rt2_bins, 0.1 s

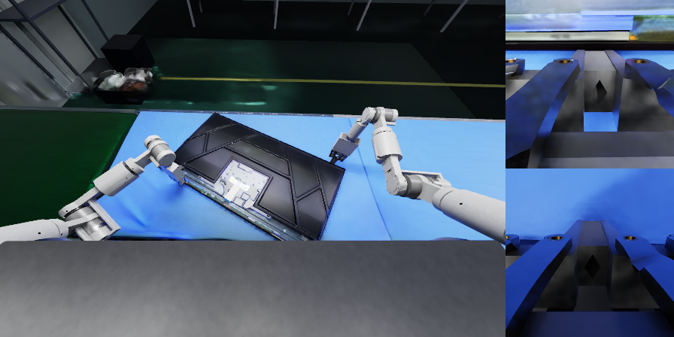R 645 -455 22, 2 0 -100, -47 -88 -1, 0. L 504 379 19, 2 8 -100, -52 -85 -8, 0. Base. Camera 108 -1 841, 51 0 -86, 0 -100 0

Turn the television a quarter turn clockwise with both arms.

0 128 128 128 129 128 127 255 129 128 128 128 128 128 255 128 128 128
